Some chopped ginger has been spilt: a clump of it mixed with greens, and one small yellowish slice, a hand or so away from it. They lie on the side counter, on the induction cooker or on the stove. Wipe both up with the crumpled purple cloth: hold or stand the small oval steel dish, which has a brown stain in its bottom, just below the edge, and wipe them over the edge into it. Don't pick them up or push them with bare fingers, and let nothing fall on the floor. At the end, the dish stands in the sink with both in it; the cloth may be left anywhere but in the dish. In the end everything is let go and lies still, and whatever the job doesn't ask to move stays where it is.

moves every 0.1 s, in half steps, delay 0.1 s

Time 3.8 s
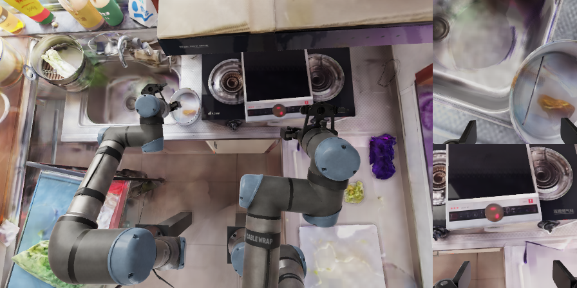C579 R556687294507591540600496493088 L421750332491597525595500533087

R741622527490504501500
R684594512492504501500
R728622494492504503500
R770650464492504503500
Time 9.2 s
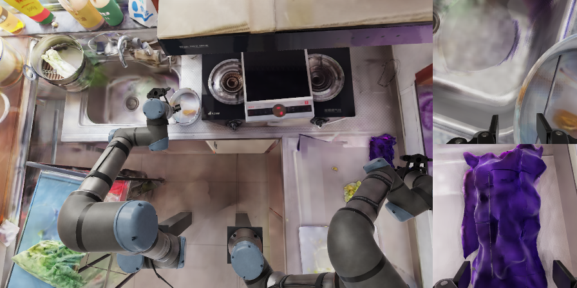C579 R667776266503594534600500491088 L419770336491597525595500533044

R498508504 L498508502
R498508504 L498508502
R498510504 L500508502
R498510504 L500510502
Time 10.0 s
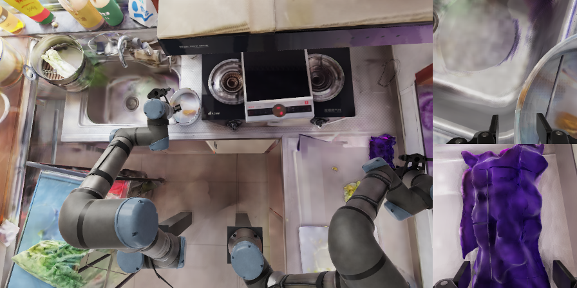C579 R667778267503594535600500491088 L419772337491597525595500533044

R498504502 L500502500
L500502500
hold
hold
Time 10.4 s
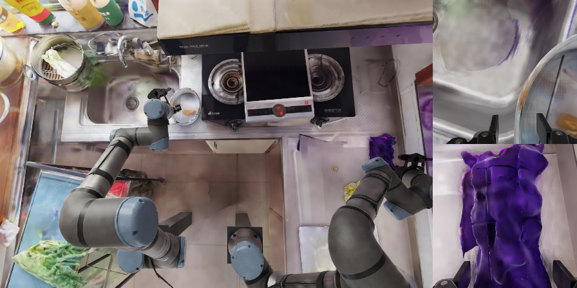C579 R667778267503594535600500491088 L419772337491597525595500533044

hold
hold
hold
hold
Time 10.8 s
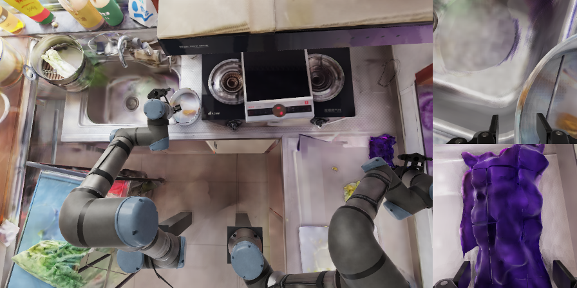C579 R667778267503594534600500491088 L419772337491597525595500533044

hold
hold
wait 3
R500500500500498500460 L500498500498500500460
R500500500500498500460 L500498500498500500460
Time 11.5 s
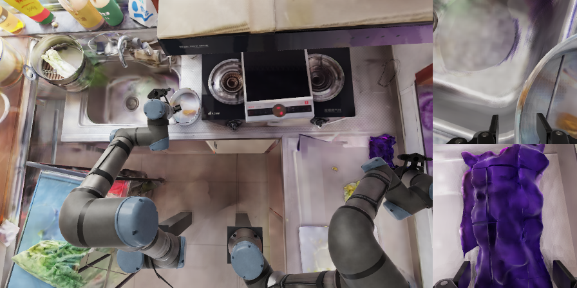C579 R667778267503594534600500491088 L419772337491597525595500533044

R500500500500498500460 L500498500498500500460
L500498502
R500500498500500500460 L500498502500500500464
R498496496500500500460 L500498502502500500478
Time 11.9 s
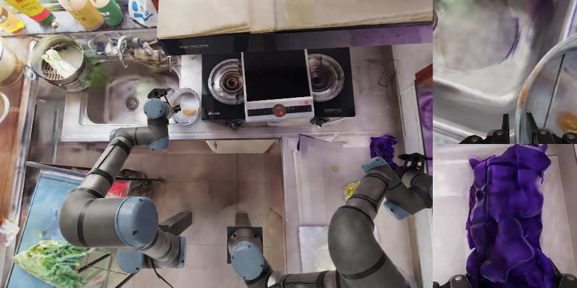C579 R667778268503594535600500492070 L419772337491597524595501533014

R498498496500500500460 L500500502502500500493
R498500496498500500460 L500500502502500500493
R500502496498500500460 L500500500500500500493
R500502496498500500460
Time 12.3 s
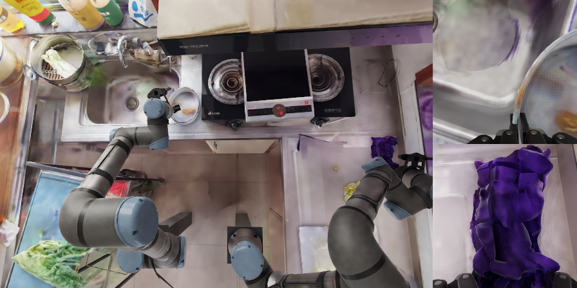C579 R667777268503594535600500492062 L419772337491597524595500533006

R500502496498500500460
hold
hold
hold
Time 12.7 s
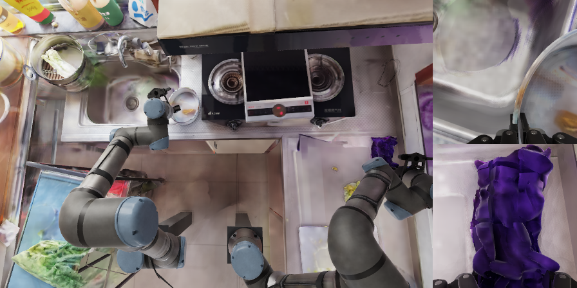C579 R667777268503594535600500492061 L419772337491597524595500533006

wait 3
R494466497 L483454489
R488430495 L468410479
R475404494 L473384440
R463386495 L483374401
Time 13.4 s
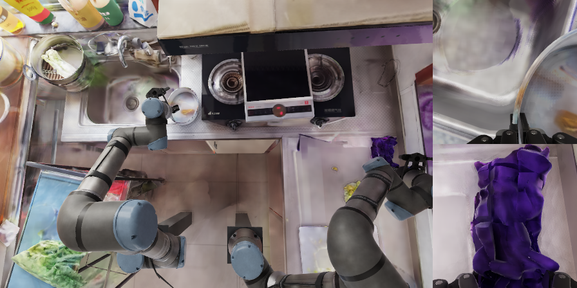C579 R666775267503594534600500492060 L417768336491597524595501533006

R455382494500500500460 L498378370
R461410495500500500460 L504410389
R459410496500500500460 L509414379
R457408494500502500460 L513414372
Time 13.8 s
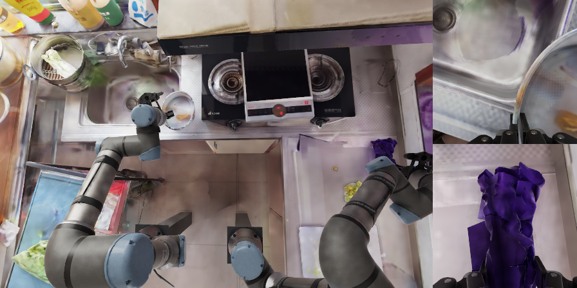C579 R662762266503594534600500492049 L416754323491597524595501533006

R453400494502502500460 L516406358
R449392492 L518398346
R459414494 L515420378
R457412494 L515418374
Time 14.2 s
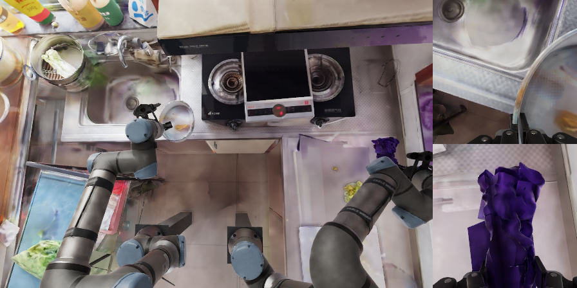C579 R657751266503594534600500492049 L418742307491597524595500533006

R455410494 L514416368
R451402494 L517406356
R461420495 L514426384
R472444496 L511448417
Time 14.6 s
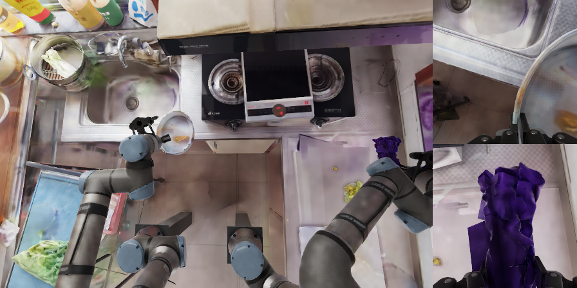C579 R652740265503594535600500492049 L420732292491597524595500533006

R484466497 L506472451
R492482499 L502488476
R496490500 L501494488
R498494500 L500498496
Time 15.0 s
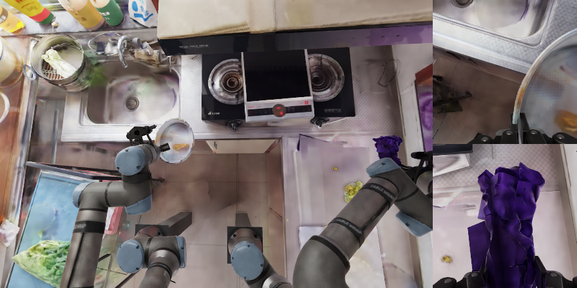C579 R649735265503594535600500492049 L421727284491597524595500533006

R498496500
hold
hold
hold
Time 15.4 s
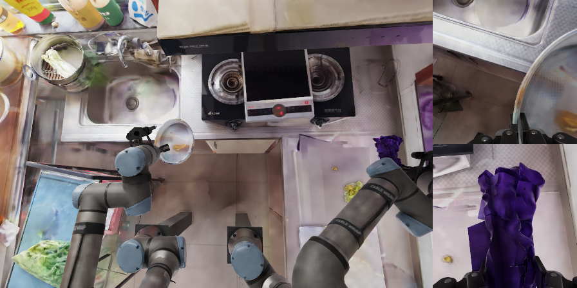C579 R649735265503594535600500492049 L421727283491597524595501533006

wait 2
R496514500496494498490
R484550501490478497490
R466598499482458496490
R446644497476438496490
R431672492472426496490
R427672486472424496490
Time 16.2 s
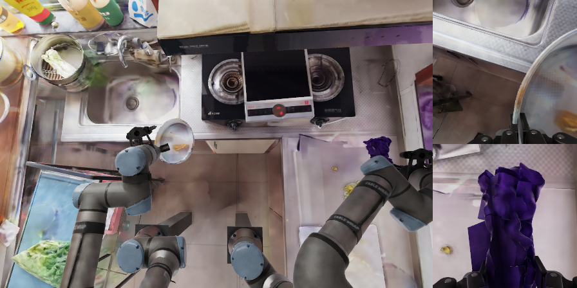C579 R645744265500596529600498506049 L421727284491597524595501533006

R436644486476434498490
R455600488482454500490
R473562492490472501490
R486534495494484501490
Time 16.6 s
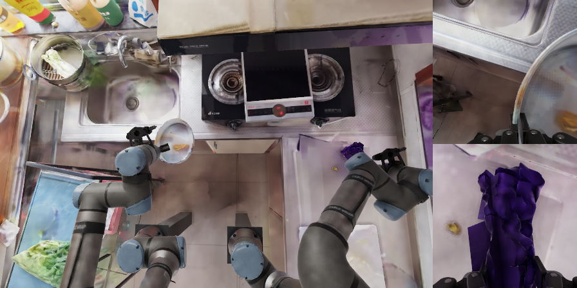C579 R638761263494598518594499533049 L421727284491597524595501533006

R494518499498492500490
R498510498
R498506500
R500504500
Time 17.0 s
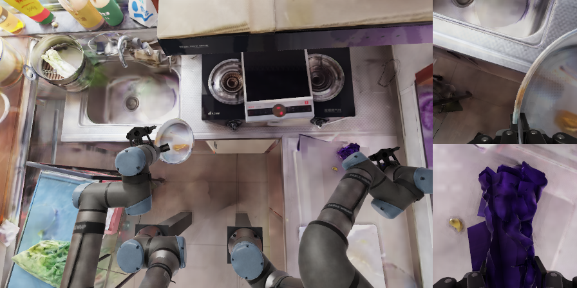C579 R637764263494598516593500538049 L421727284491597524595501533006

hold
hold
hold
L514508505500506500493
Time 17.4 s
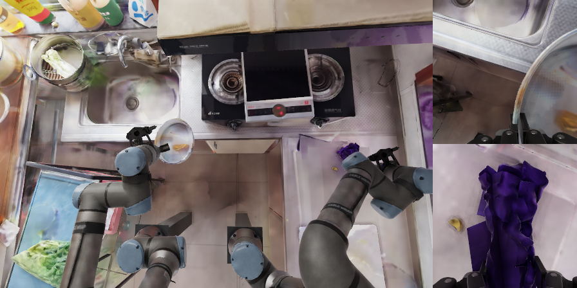C579 R636765263493598516592500538049 L421727284491597524595501533006

L554530517500520500493
L615566532500544500493
L690608537500570500493
L763654525498594500493
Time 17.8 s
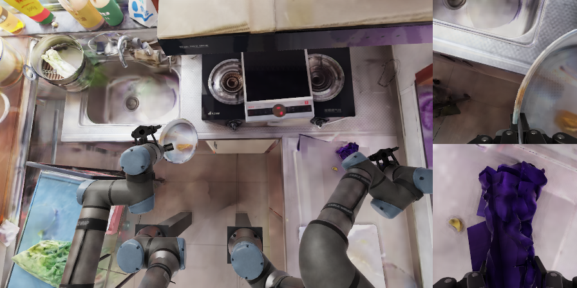C579 R636765263493598516592500538049 L426730286493597525597500525006

L726634512498580500493
L769664478498594500493
L700626472498570500493
L743658432500584500493
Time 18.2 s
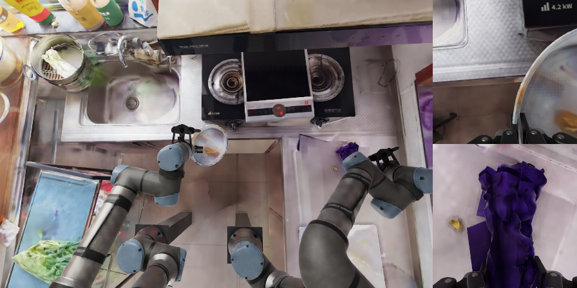C579 R637765263494598516593500538049 L455746288502597525599501490006

L685622439500564500493
L724654396500580500493
L669620411500562500493
L693646370500574500493
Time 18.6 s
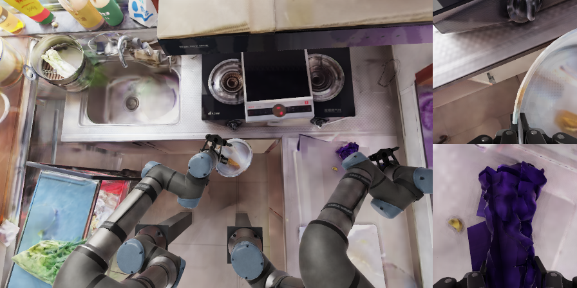C579 R637765263494598516593500538049 L481762281510597523592501460006

L643612393500556500493
L653628364500564500493
L642626355500564500493
L619612367500556500493
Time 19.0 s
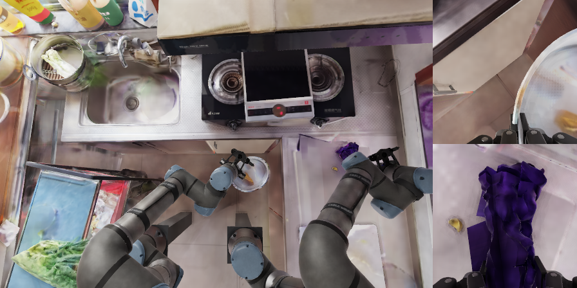C579 R637765263493598516593500538049 L501777268516597520578501437006

L583582398500540500493
L548552433500524500493
L523530462498512500493
L510516479498506500493
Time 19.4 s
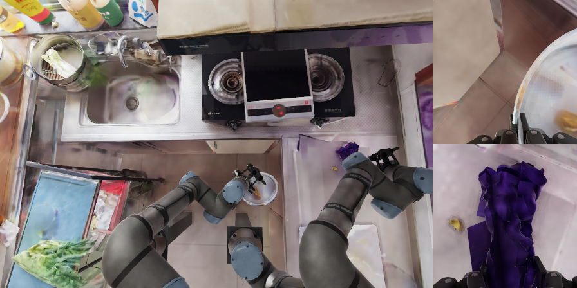C579 R637765263494598516593500538049 L512788255519597517565501424006

L503510488
L501506494
L500504496
hold
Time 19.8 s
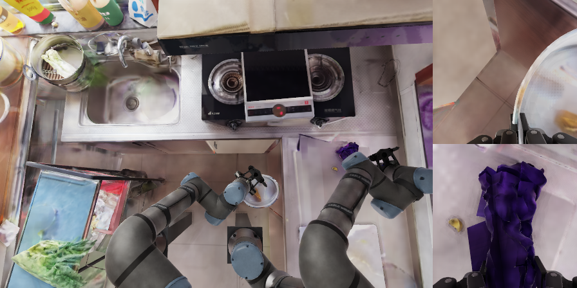C579 R637765263494598516593500538049 L513789253520597516563500422006

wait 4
L502500502
hold
L506500501
L506502501
L508502501
L508502501
L510502501
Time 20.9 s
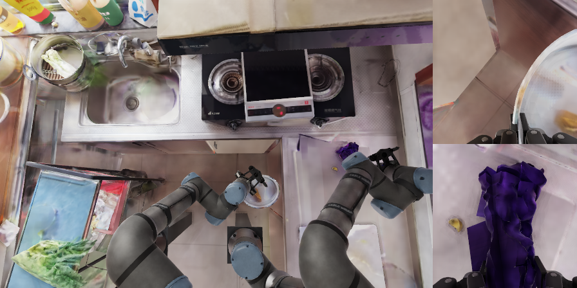C579 R637765263494598516593500538049 L514790253520597516563500422007

L510502501
L510502501
L510502499
L508502499
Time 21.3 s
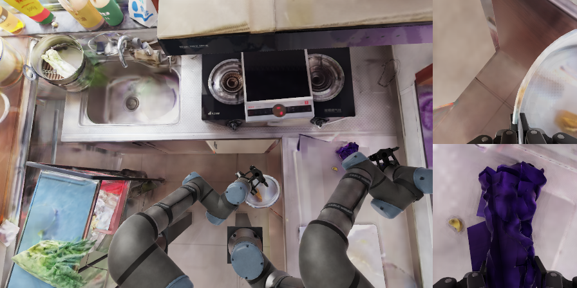C579 R637765263493598516593500538049 L515790253520597516563500422007

L506500499
L508500499
L508500499
L508500499
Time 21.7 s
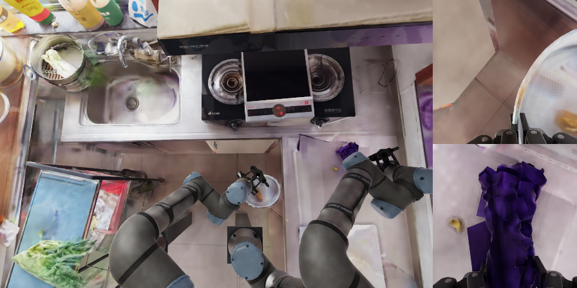C579 R636765263493598516593500538049 L516790253520597516563500422007

L508500501
L508500501
L508500501
L508500499
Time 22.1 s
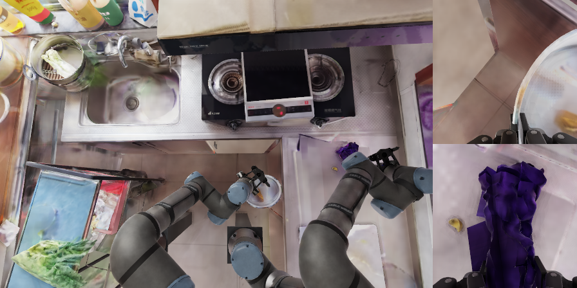C579 R637765263493598516593500538049 L517790253520597516563500422007

L510500499
L510500499
L510500499
L508500499
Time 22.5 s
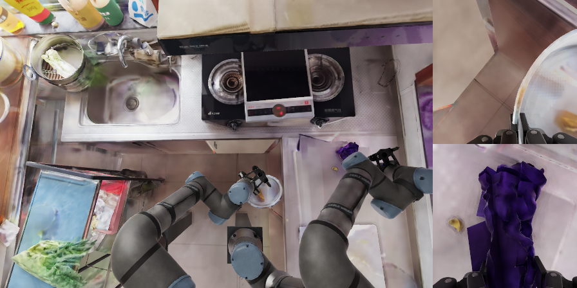C579 R637765263493598516593500538049 L518790253520597516563500422007

L508500499
L508500501
L508500501
L508500501
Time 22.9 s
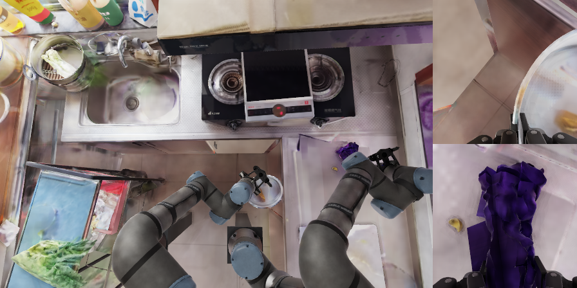C579 R637765263493598516593500538049 L519790253520597516563500422007

L510500499
L500500500
hold
L498500500
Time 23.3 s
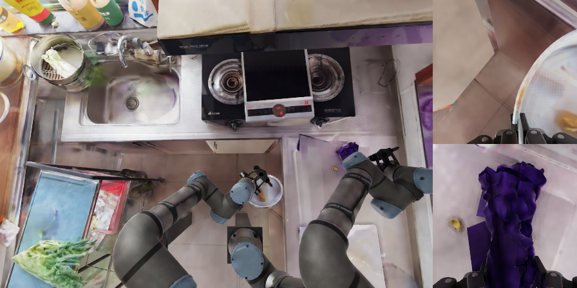C579 R637765263494598516593500538049 L519790253519597516563500423007

L496498500
L494498501
L494498501
L496498500
hold
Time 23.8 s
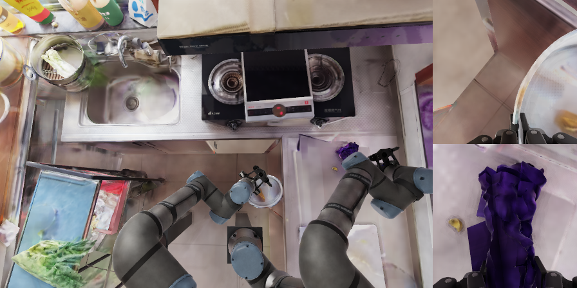C579 R637765263494598516593500538049 L518790253519597516563500422006

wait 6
R500512500
R500524498
R500536498
R498546498
R498550498
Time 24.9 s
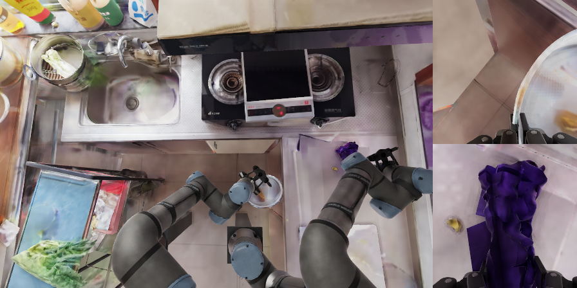C579 R637766263494598517593500538049 L518790253520597516563500422006

R500552498
R500552498498502500490
R500552498
R498542498
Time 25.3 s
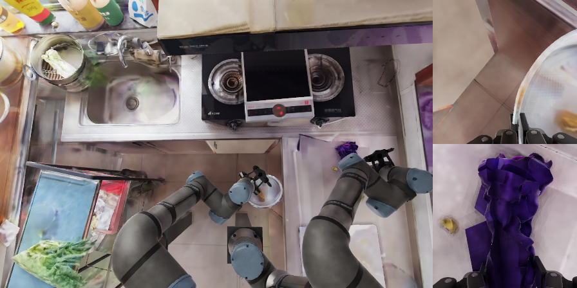C579 R637772263494598517593499538049 L518790253520597516563500422006

R485532493
R475524488
R463516485
R456510482
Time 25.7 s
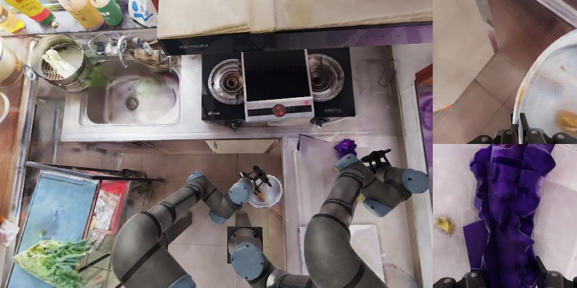C579 R636776262494598516593499537050 L518790253520597516563500422006

R454504482
R452502482
R452502482
R452502480
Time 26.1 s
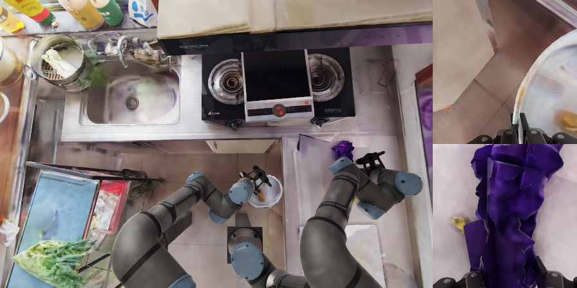C579 R631777260494599516593500537050 L518790253520597516563500422006

R461502485
R461502485
R460500483
R458500484
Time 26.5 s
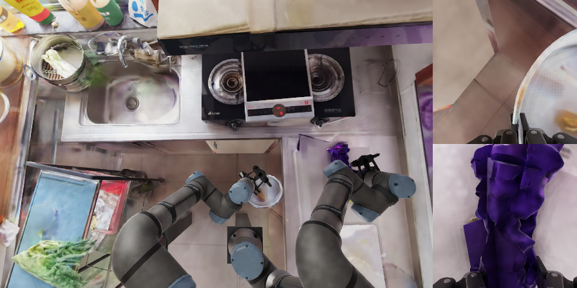C579 R626777258494599516593500537050 L518790253520597516563500422006

R454500482
R454500482
R452502480
R452502480
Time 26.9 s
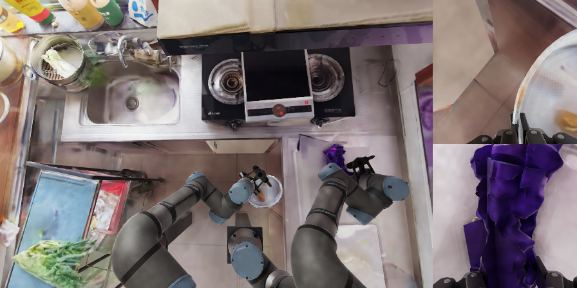C579 R621777256494599516593500537050 L518790253520597516563500422006

R452502480
R463500485
R463500485
R461500485
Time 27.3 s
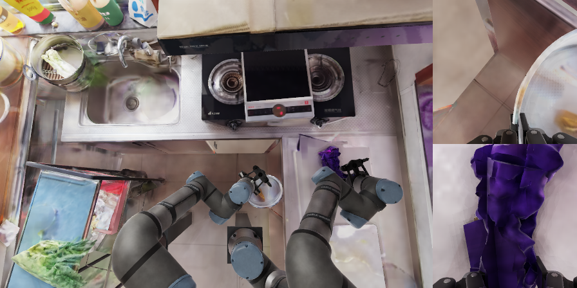C579 R615777254494599516593500537050 L518790253520597516563500422006

R458500484
R454500482
R454500482
R452500482
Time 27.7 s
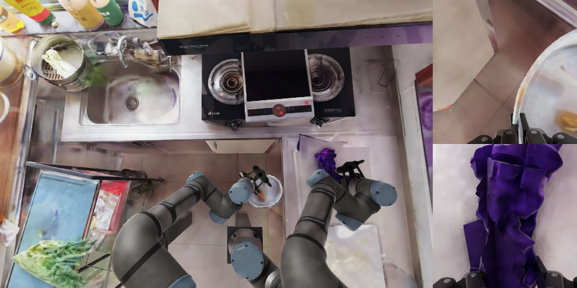C579 R611777252494599516593500537050 L518790253520597516563500422006

R452500482
R452500480
R463502485
R463502485
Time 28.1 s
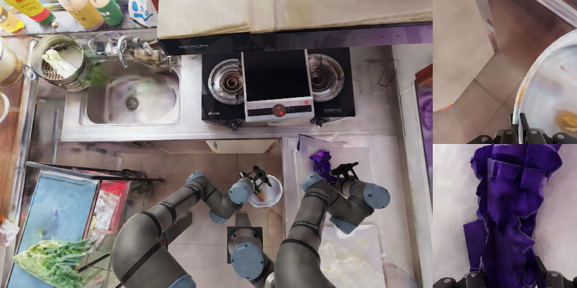C579 R605777250494599516593500537050 L518790253520597516563500422006

R461502485
R458500484
R454500482
R454500480
